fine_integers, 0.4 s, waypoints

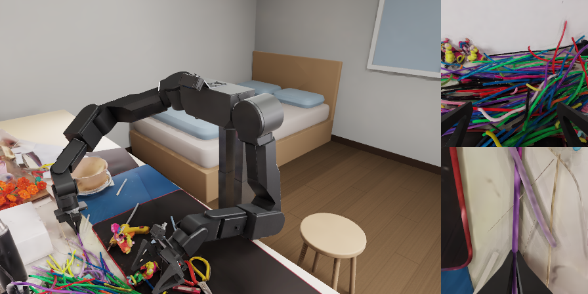R 470 -220 4, 2 22 -98, 99 -11 -1, 3. L 439 232 116, 92 1 -38, 1 -100 -1, 99. Camera 684 778 730, -61 -67 -41, -74 67 0
46998,-21963,384,-22223,-19883,-2360,313,43909,23190,11635,-25979,-46,-17402,9904

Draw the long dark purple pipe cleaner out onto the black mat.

46516,-28703,740,-22523,-19932,-2293,89,44006,22993,11760,-25973,-52,-17409,9899
